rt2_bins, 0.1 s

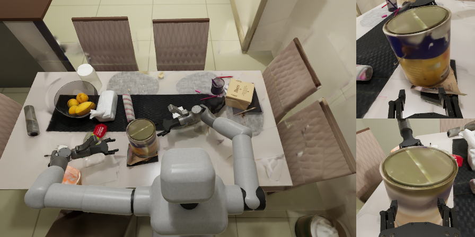R 421 145 165, -30 93 -19, 95 27 -17, 71. L 338 391 139, 36 -84 -41, -92 -40 0, 60. Camera -87 35 1220, 48 -1 -88, -2 -100 0

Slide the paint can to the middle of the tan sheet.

0 129 129 128 128 128 128 2 128 128 128 128 128 128 44
